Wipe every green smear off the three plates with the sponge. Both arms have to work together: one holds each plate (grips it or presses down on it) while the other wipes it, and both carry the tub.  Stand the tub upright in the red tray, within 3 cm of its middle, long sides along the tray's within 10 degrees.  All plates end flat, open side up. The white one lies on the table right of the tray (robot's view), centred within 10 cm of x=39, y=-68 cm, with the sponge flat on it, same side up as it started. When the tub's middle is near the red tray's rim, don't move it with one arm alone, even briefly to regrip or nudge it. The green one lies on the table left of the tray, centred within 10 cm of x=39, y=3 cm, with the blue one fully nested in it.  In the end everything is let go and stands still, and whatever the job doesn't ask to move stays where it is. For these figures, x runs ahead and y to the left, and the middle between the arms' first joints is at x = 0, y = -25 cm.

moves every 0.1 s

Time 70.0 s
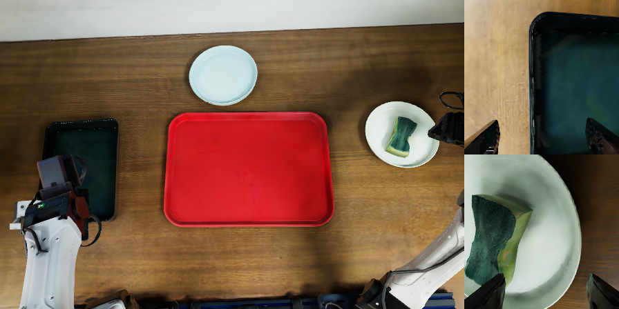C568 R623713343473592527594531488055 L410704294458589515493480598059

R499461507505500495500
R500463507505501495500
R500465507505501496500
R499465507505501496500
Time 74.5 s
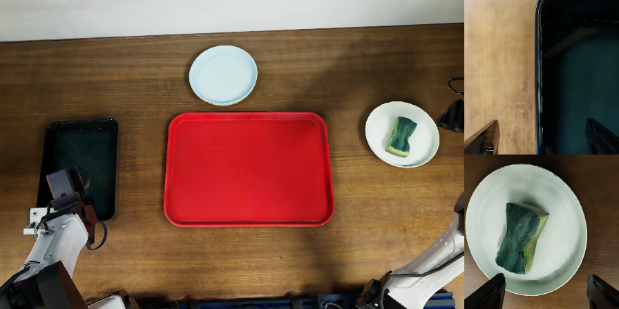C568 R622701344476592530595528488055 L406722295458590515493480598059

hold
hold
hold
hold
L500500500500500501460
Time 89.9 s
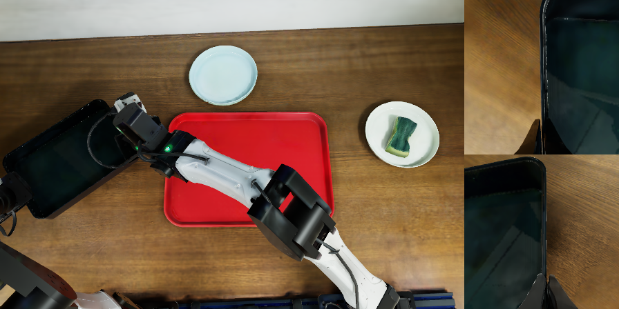C568 R438702344444564552579521558003 L383704309489588545579481558003

R543506492499505498498 L537508504499506498498
R544510490499506497498 L539514501497505497498
R545513490498506497498 L540516500497505497498
R545514490498506497498 L540516500496506497498
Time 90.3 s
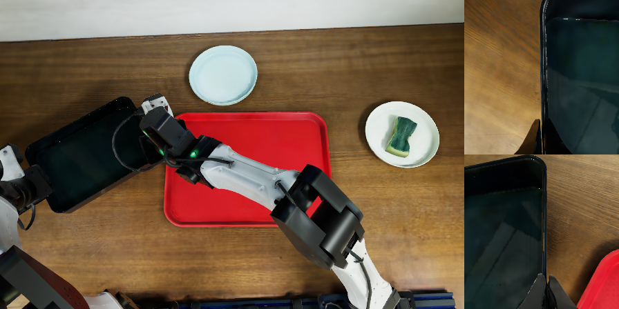C568 R453701342448564557583521552003 L394703313492588547584480551003

R545513490499507497498 L539515499496505497498
R545513490499507497498 L539514500496506497498
R546514490499507497498 L540515499496505497498
R546515490499507497498 L541516499496505497498
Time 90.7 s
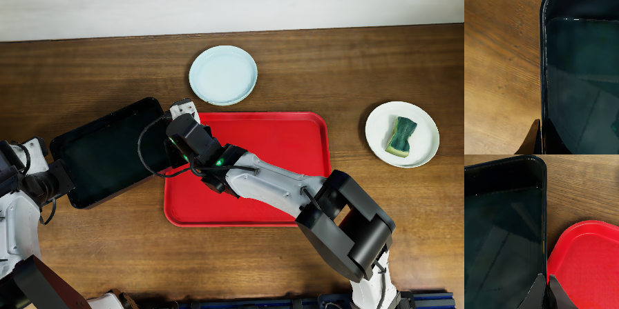C568 R467701340453564561587522544003 L406703317496588548588480543003

R546515490498506497498 L541516499495505497498
R545515489498507497498 L540516498495505498498
R545516489498507497498 L540516498495505498498
R545516488498507497498 L540517498495505498498
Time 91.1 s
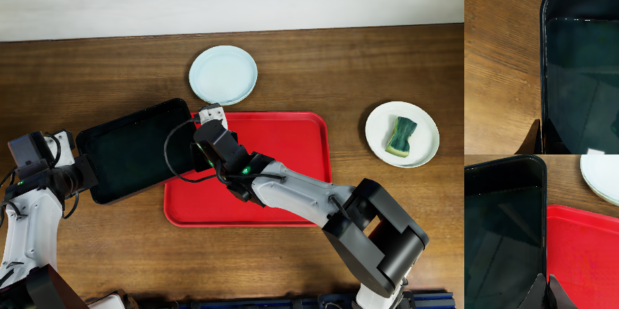C568 R481701338459564565591522536003 L419704320501588548592481535003

R545516488498507497498 L540517498495505498498
R544516488498507497498 L540517498495505498498
R543516488498506498498 L539516497495505499498
R543517488498507498498 L540516497495505499498
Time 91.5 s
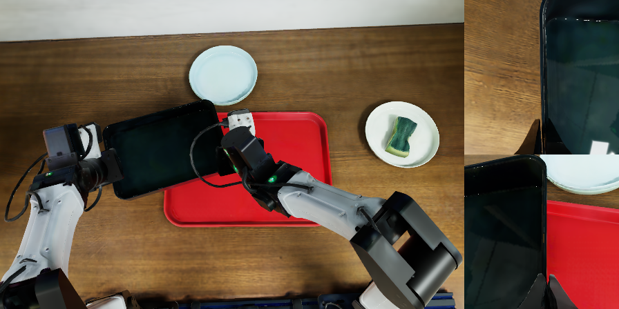C568 R496702336465564568594522527003 L432704324505588548595481526003

R543517487498507498498 L540517497494505499498
R544517487498507497498 L540517497494506499498
R544517487498507497498 L540518499494506499498
R544517488498507497498 L541518501494506499498
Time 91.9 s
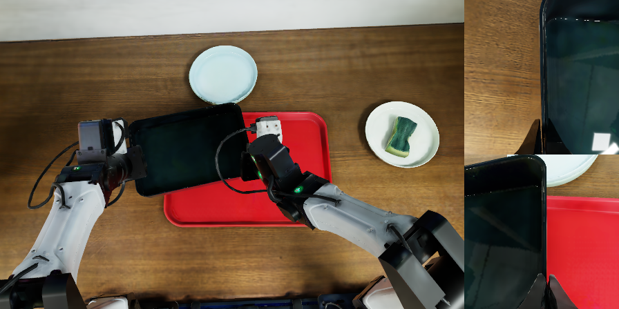C568 R510702333471564571595523519003 L445704326508588547597481518003

R544518489498508497498 L542518502494507499498
R544516489498508497498 L542516504494507499498
R543515490498508498498 L542513506495507500498
R543514490498508498498 L543513506495507500498
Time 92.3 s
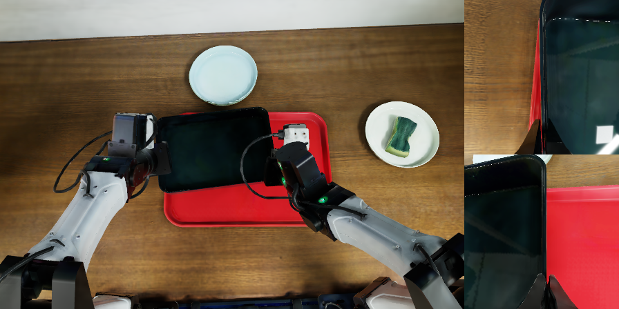C568 R524704330477565573597523510003 L458705329512588546598481509003

R542515490498507497498 L543514505494507500498
R541519490498507497498 L541519505494507500498
R538523490498506497498 L538524504494506500498
R526523491497504497498 L526524499494504500498
